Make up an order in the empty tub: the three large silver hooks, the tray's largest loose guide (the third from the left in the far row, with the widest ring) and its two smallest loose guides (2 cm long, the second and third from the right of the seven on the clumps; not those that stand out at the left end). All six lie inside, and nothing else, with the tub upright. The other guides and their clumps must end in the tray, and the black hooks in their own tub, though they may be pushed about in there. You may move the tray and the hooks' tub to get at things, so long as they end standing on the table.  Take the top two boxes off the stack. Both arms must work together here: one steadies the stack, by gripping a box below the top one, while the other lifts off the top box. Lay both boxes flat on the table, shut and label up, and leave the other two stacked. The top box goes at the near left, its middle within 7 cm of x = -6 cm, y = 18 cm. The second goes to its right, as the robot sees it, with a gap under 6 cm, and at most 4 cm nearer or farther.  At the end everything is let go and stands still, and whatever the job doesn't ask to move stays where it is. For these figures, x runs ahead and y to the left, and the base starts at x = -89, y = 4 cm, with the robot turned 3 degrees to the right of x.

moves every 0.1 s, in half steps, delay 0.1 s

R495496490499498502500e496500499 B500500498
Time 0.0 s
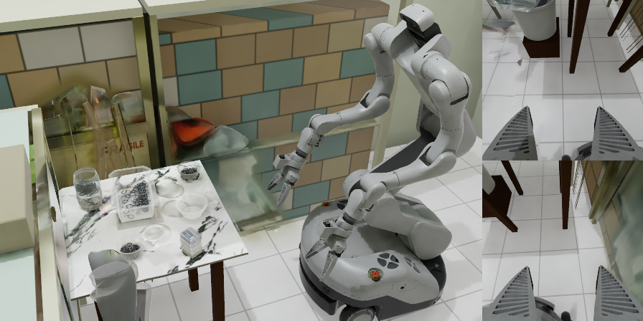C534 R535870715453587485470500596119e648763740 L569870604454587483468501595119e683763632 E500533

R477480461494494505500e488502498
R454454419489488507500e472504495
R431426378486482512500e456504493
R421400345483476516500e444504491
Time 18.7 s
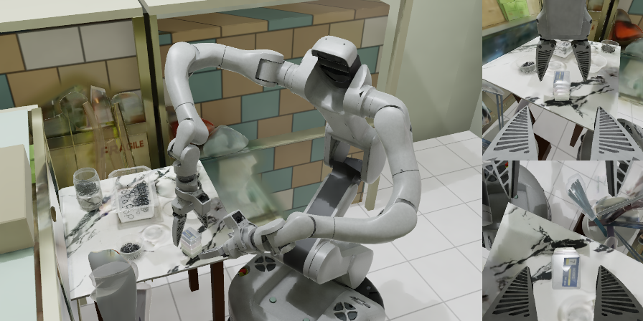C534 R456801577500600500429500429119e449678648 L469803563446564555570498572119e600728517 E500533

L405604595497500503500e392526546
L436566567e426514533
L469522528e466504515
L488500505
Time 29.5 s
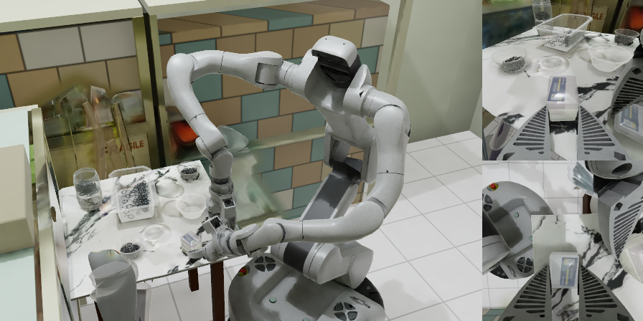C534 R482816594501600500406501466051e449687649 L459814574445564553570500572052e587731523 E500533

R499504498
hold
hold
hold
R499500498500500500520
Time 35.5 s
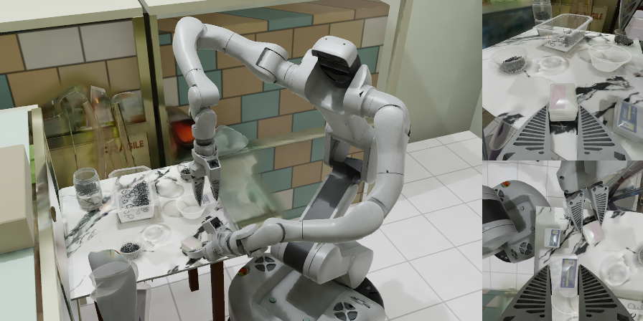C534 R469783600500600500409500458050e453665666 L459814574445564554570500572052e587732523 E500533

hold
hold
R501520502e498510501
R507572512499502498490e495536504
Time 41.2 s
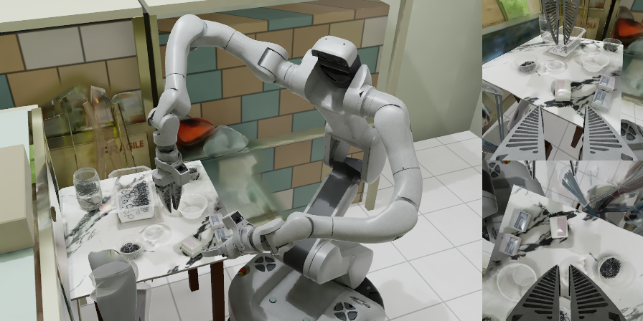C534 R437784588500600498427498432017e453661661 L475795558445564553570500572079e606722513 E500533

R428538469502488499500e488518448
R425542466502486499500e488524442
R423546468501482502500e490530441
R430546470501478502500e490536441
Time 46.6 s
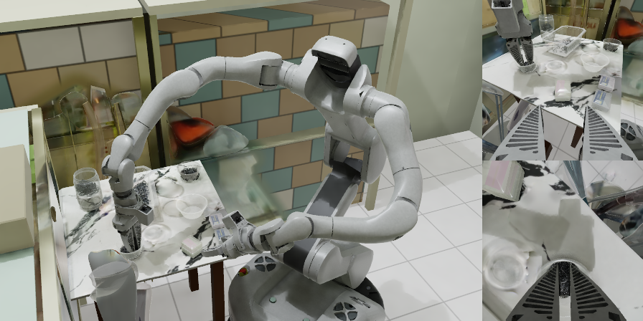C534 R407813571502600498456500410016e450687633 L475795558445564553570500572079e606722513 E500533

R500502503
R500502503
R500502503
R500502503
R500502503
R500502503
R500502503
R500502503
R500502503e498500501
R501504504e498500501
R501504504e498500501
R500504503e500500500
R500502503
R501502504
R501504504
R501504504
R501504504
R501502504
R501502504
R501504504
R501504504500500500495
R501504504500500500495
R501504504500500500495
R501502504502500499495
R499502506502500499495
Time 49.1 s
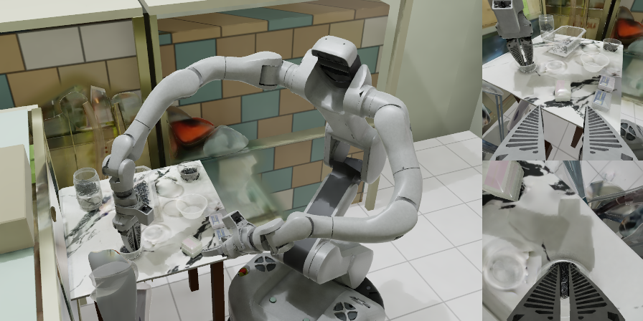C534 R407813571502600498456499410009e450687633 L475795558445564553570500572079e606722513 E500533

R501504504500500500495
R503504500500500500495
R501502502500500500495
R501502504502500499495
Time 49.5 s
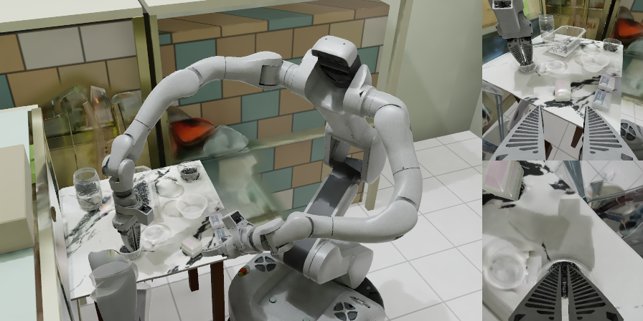C534 R407813571502600498456499410008e450687633 L475795558445564553570500572079e606722513 E500533

R503502503502500499509
R503504503
R504504502
R504502502
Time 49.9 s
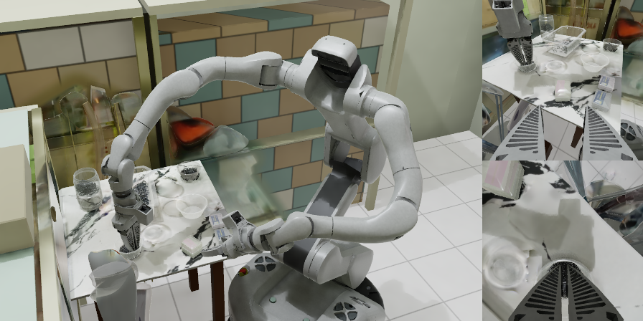C534 R407813572502600498456500410008e450687633 L475795558445564553570500572079e606722513 E500533

R504502502
R503502500
R503502500
R504502502
R504494502
R504486502
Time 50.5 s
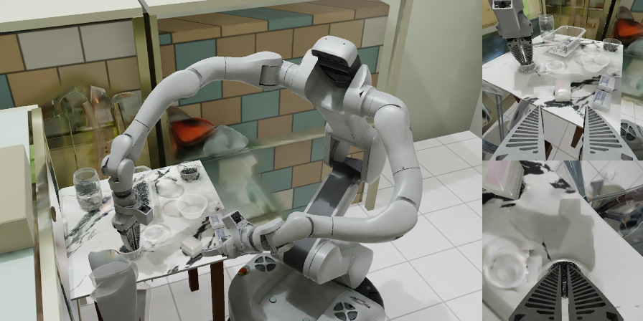C534 R407813572503600498456500410008e450686633 L475795558445564553570500572079e606722513 E500533

R505458506503516500500
R502432512505534503500
R498448504503524503500
R496476501500508500500
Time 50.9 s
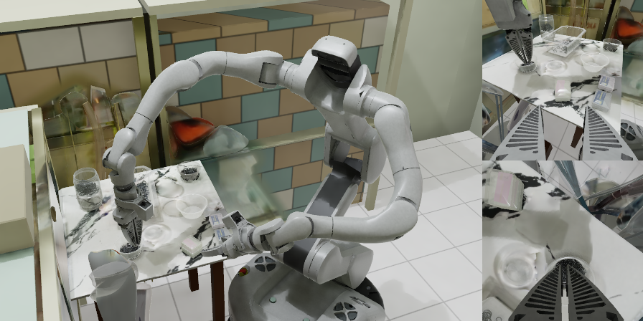C534 R408804572502600500444501417008e450680635 L475795558445564553570500572079e606722513 E500533

R498496504
hold
hold
hold
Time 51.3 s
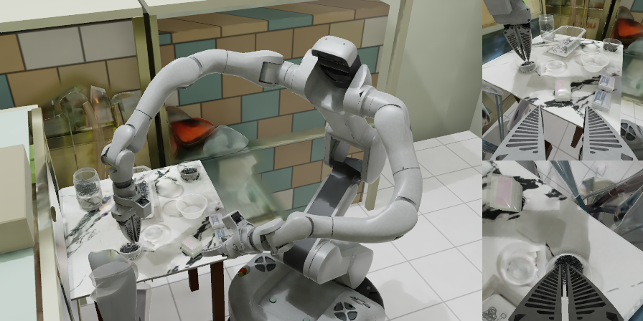C534 R409804574502600501442502419008e450675638 L475795558445564553570500572079e606722513 E500533

R524474529503516500500
R546450558506534501500
R551428561504540502500
R547424560504540505500
R548424561504542505500e510454578
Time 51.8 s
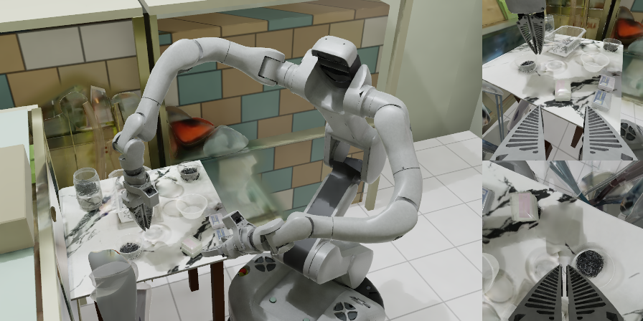C534 R419794586503600504424505435008e450666646 L475795558445564553570500572079e606722513 E500533

R547426562504542505500e510470580
R550430563503542503500
R551430561504540502500
R549428566504540502500
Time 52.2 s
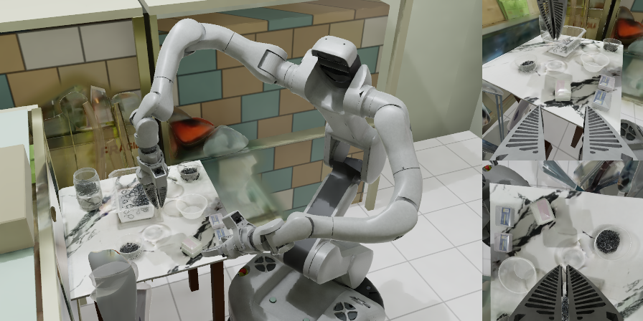C534 R431779601504600508407506464008e453660661 L475795558445564553570500572079e606722513 E500533

R547428565503540503500e517498567
R525456536503524503500e510508544
R507482505498508501500
hold
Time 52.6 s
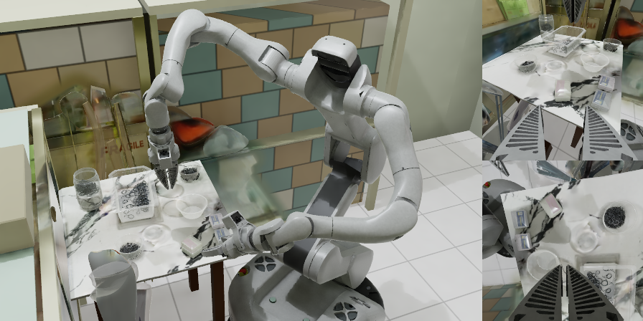C534 R436772608504600509403506477008e455659669 L475795558445564554570500572079e606722512 E500533

hold
hold
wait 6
R503512503e499506498
R509540511502502499500e496522501
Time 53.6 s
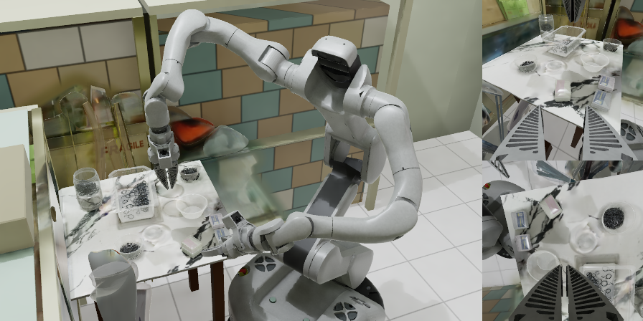C534 R435772608503600508403505477008e455661669 L475795558445564554570500572079e606722512 E500533

R525578524502504496500e492544506
R539608535502506496500e492562512
R551624546503508495500e494572518
R561628561506510495500e500576521
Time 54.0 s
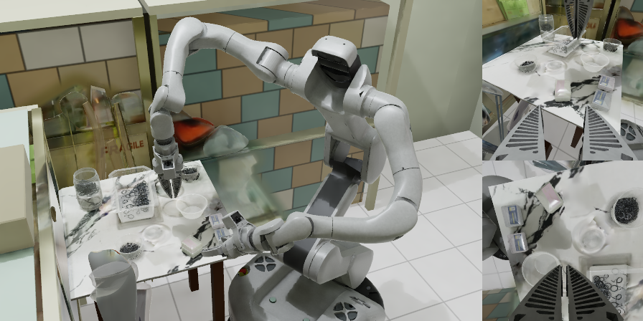C534 R440791614504599509402505481008e454669672 L475795558445564554570500572079e606722512 E500533

R564618567506512495500e503572526
R562598565507510496500e509562526
R552576556506508498500e508548522
R538546539505506496500e507530515
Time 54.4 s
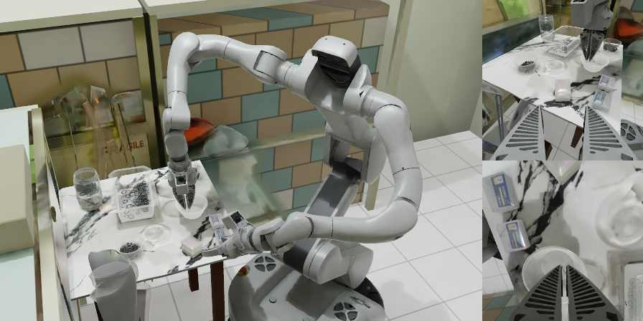C534 R450811626505599513401506488008e455681676 L475795558445564554570500572079e606722512 E500533

R520520517e504512507
R510506502
R503500495
R501498494
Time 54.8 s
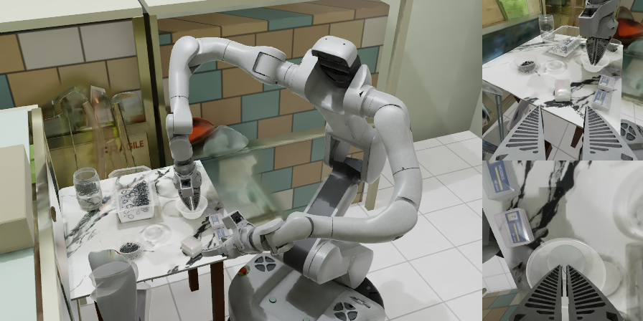C534 R452814629507599515401508489008e455683677 L475795558445564554570500572079e606722512 E500533

R501498494
R501498494
R501498494
hold
hold
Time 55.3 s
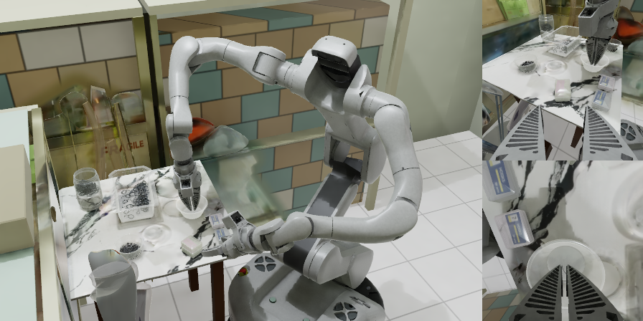C534 R452814629507599514401508489008e455683677 L475795558445564554570500572079e606722512 E500533

hold
R502500499500500500514
R500498500500500500513
R495468497497514503508
R491436492495528507500
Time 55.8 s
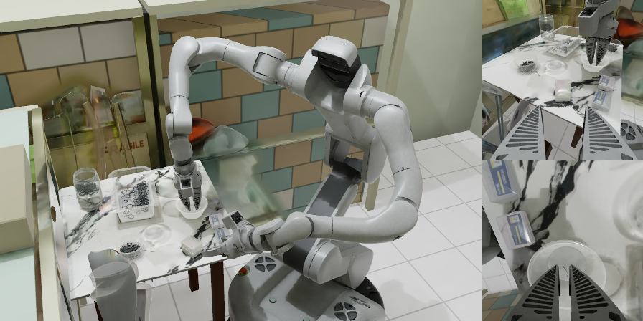C534 R452810629507599513400507496019e455682678 L475795558445564553570500572079e606722512 E500533

R469428466494536508500e503468503
R448436447492536506500e485444473
R417436439493534511500
R426440442495534509500
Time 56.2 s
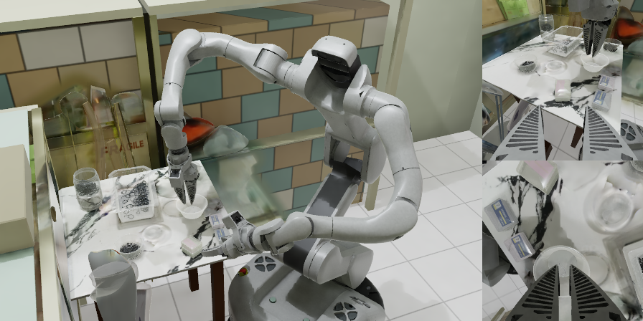C534 R444797619507600507403505522019e455676676 L475795558445564554570500572079e606722512 E500533

R433442444496534508500
R435444447496534508500e489450459
R432444447498534510500e491450458
R430442447498534510500
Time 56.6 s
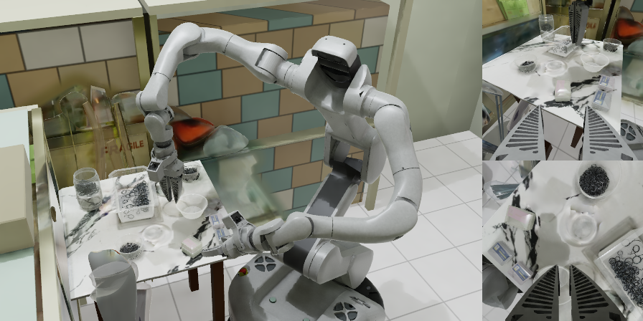C534 R435787609505600503410503543019e453669669 L475795558445564554570500572079e606722512 E500533

R431442446495534509500
R432444447495534509500
R457466471498520507500
R479490497501504504500
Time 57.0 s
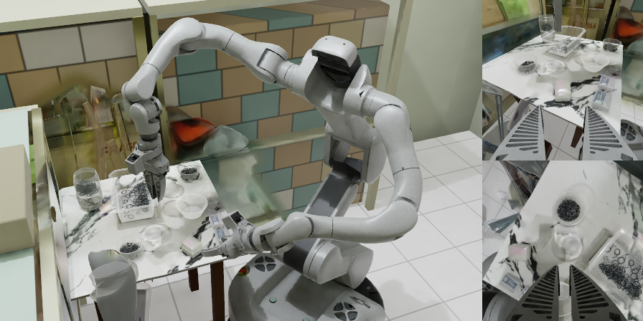C534 R424777598500600499421501561019e452663663 L475795558445564554570500572079e606722512 E500533

R498500507
R498500507
R499502506
R499502506
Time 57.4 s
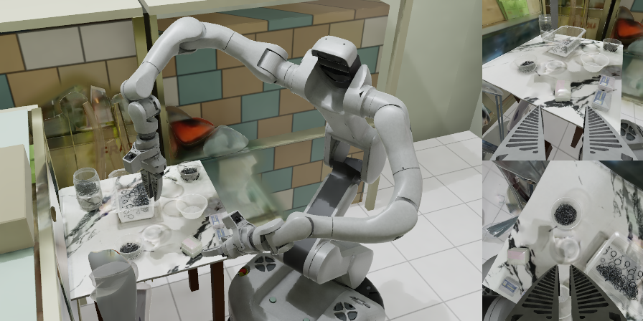C534 R423777599500600499421500561019e452662662 L475795558445564554570500572079e606722512 E500533

R499502506
R499502506
hold
hold
hold
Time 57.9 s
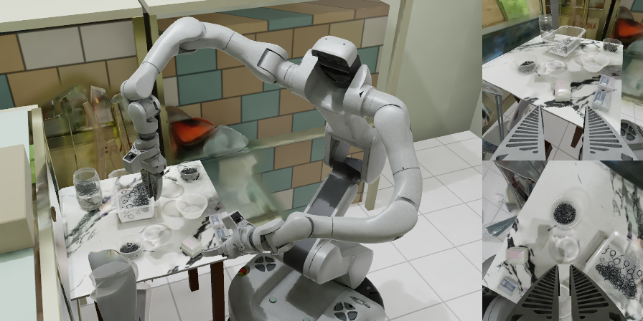C534 R423777599500600500421500561019e452662661 L475795558445564554570500572079e606722512 E500533

R494504499502502499500e498500491
R476512496503504500500e495502475
R455522490503506503500e491506458
R436532480503506503500e490514441
R425542469503506503500e488526424
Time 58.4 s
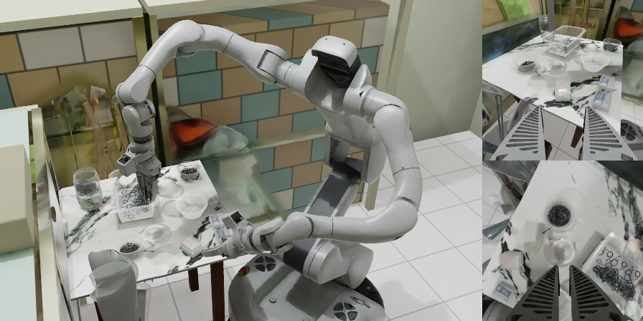C534 R415781598499600501423499564019e451664655 L475795558445564554570500572079e606722512 E500533

R425552463503504503500e489538412
R437560456501500504500e494550411
R450564443500496503500e498562410
R466566432498494501500e505572412
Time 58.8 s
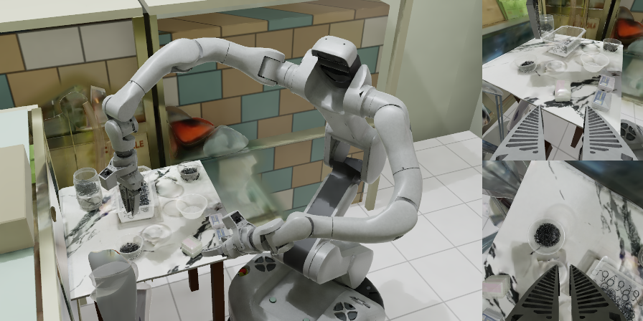C534 R400792588497600500424497565019e450674637 L475795558445564554570500572079e606722512 E500533

R485566432497492500500e511574420
R502562441497492497500e514568436
R507548450496494498500e514556452
R507532465e510536471
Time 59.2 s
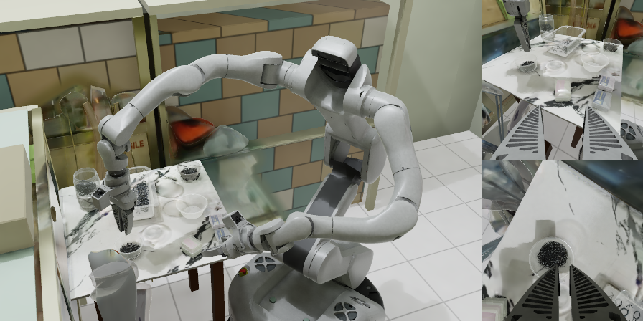C534 R400802578498600498421499562019e452684627 L475795558445564553570500572079e606722512 E500533

R504516483e504516486
R502504490
R502502493
R502502493
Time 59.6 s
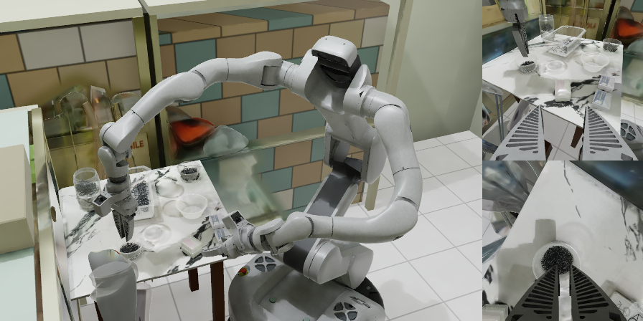C534 R400803577498600498421500562019e452687625 L475795558445564553570500572079e606722513 E500533

R501500494
R501500494
R502500496
hold
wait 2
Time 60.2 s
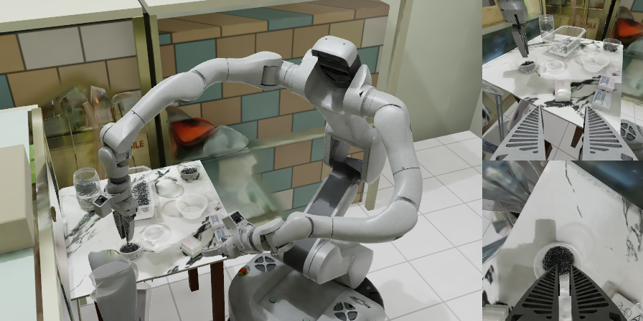C534 R400804576498600498421500561019e453688624 L475795558445564553570500572079e606722512 E500533

hold
R497518500e504520492
R497550500e510548484
R500562500e513556481
R506540501e508536485
R503514503
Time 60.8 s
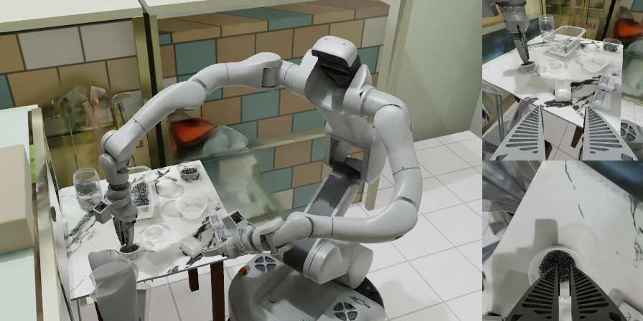C534 R400812576498600498421500561019e454693623 L475795558445564553570500572079e606722512 E500533

hold
hold
hold
hold
hold
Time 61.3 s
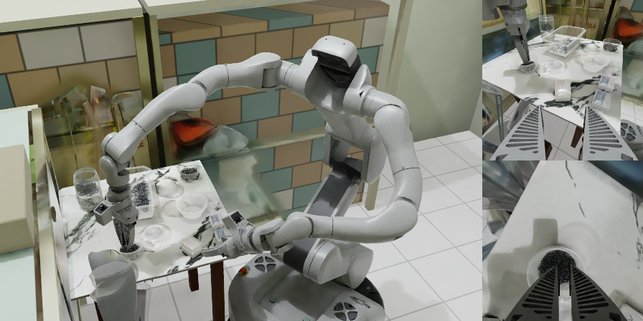C534 R400812576498600498421500561019e454695623 L475795558445564553570500572079e606722512 E500533

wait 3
R501506502e503508497
R503512503e503512497
R501516507e503512497
R501510507e503506495
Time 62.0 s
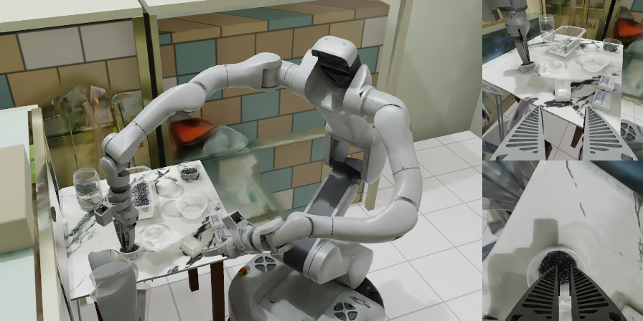C534 R400813576498600497421500562019e454696623 L475795558445564553570500572079e606722513 E500533

R500506503
R500504503
R500504503
R501504502
R501504502
R500504503
R500504503
R501504502
R501504502502500499495
R500504503502500499495
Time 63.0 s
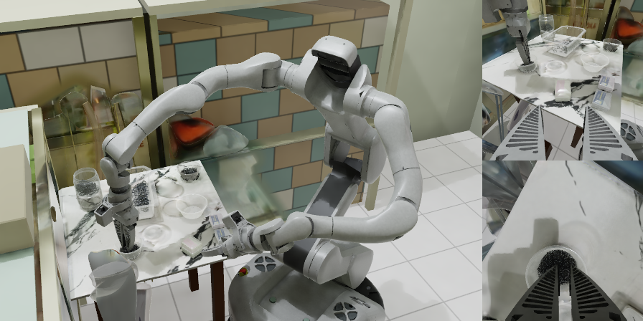C534 R400813576499600497422501562017e454696623 L475795558445564553570500572079e606722513 E500533

R503506503501500502495
R503506503501498502495e497494505
R501504504500498500495
R503504503502500499495
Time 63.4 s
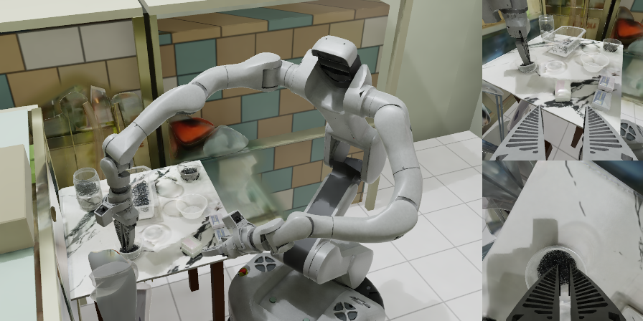C534 R400813576498600497421500562016e454697622 L475795558445564553570500572079e606722513 E500533

R503504503502500499509
R501504502
R501504502
R503504503
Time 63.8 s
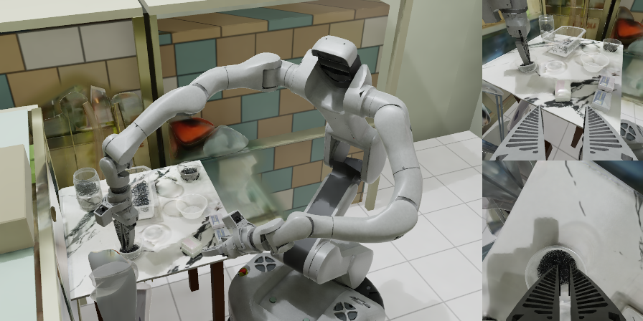C534 R400813576498600497421500562016e455697622 L475795558445564553570500572079e606722513 E500533

R503504503
R503504503
R501504502
R501504502
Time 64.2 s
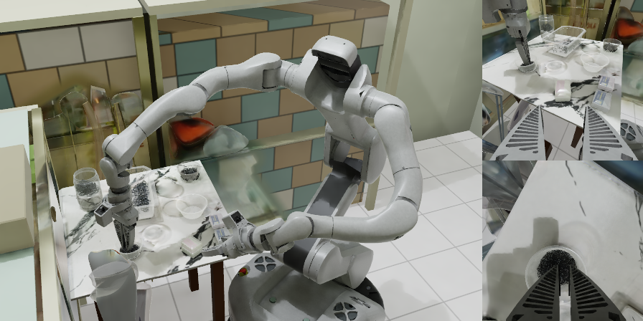C534 R400813576498600498421500562016e455697622 L475795558445564553570500572079e606722513 E500533

R503496503
R503488503
R504458505502496499500
R505432506503490497500
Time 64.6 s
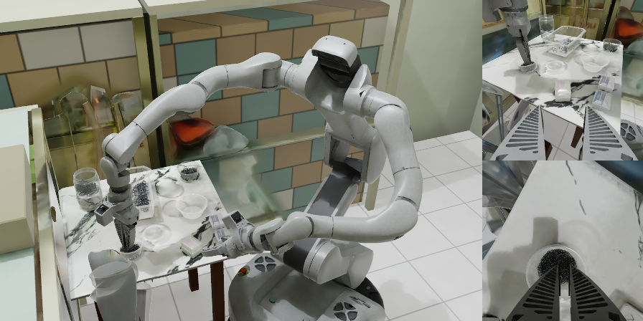C534 R401809577499600499420500560016e453690626 L475795558445564553570500572079e606722513 E500533

R524424532506488498500
R551428551506488498500
R561426561505490496500
R561424561502490496500e495400582
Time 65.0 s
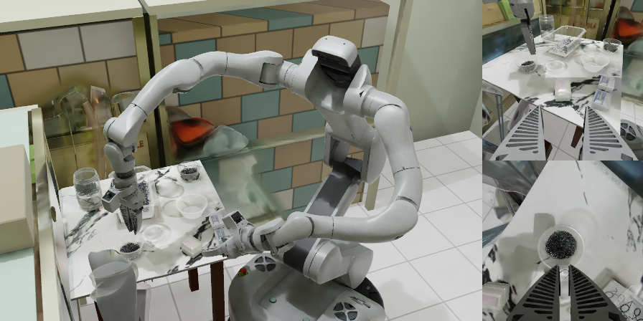C534 R409797586501600503415499553016e451677634 L475795558445564553569500572079e606722513 E500533

R561426561502490496500e504408577
R559422549502488499500
R559424552503488497500
R563428560505488496500
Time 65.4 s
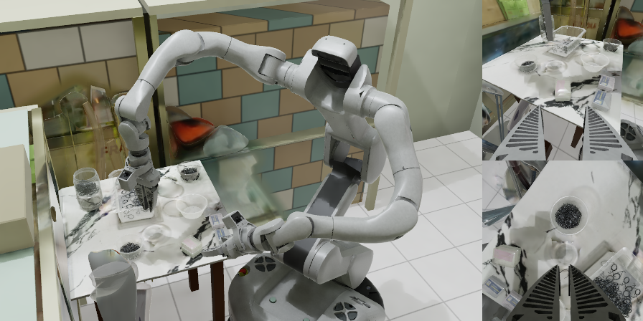C534 R424782600503600508411499545016e452661651 L475795558445564553569500572079e606722513 E500533

R561430561503488497500
R563430560503488497500
R540456532500494497500
R514482507
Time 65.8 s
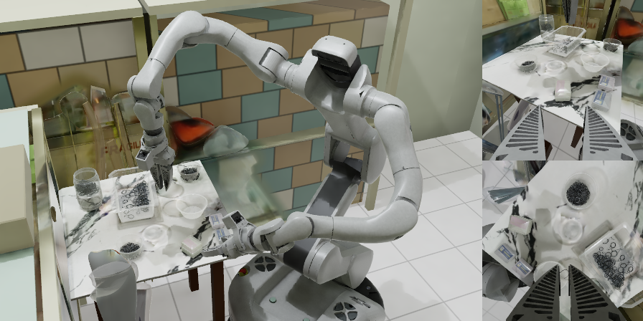C534 R433771609504599510408500539016e454655660 L475795558445564553570500572079e606722513 E500533

hold
R502500506
R502502506
hold
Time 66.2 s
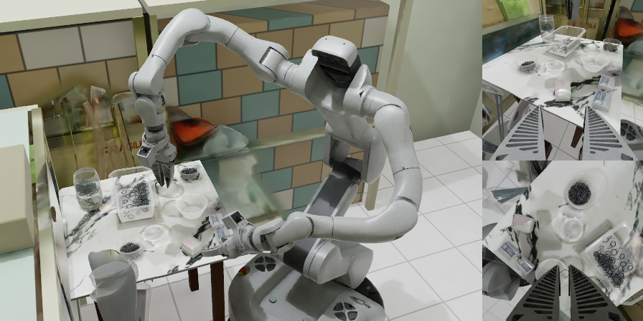C534 R433771609504599510408500540016e454655662 L475795558445564553570500572079e606722513 E500533

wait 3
R505522509e497512505
R523580533504498499500e491546520
R546644561506496498500e486590540
R581678578506498495500e495618559
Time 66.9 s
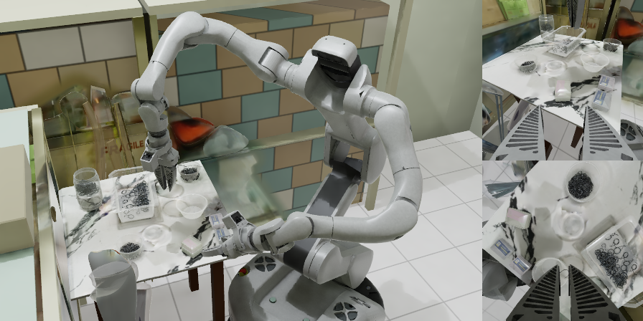C534 R436785616504599512408499538016e454663667 L475795558445564553570500572079e606722513 E500533

R602674579503502495500e508620569
R602638569502504496500e520600564
R574586545e519566544
R537538519e509530521
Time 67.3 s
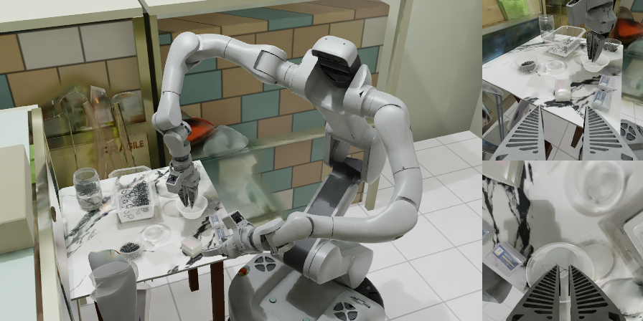C534 R453812630506599514408500539016e455680677 L475795558445564553570500572079e606722513 E500533

R508510504
R495500497
R493500495
R492500496
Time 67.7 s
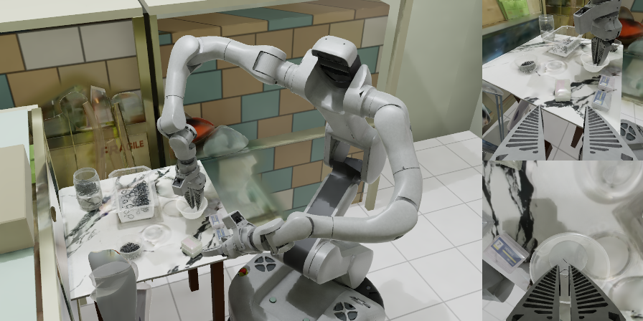C534 R455814630507599514408501539016e456683679 L475795558445564553570500572079e606722513 E500533

R492500496
R495500497
R496500498
hold
hold
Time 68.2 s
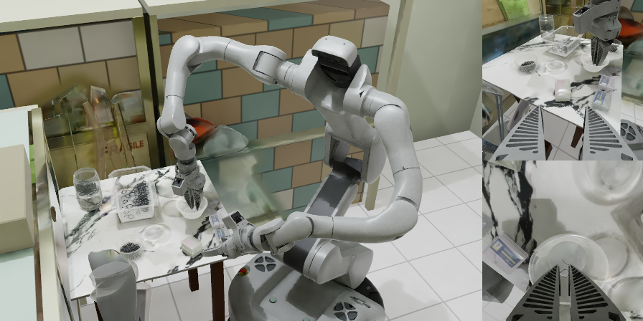C534 R455814630506599514408500539016e456683679 L475795558445564553570500572079e606722513 E500533

hold
hold
R500500500500502500515
R500498500500502500515
R498466494497500500509
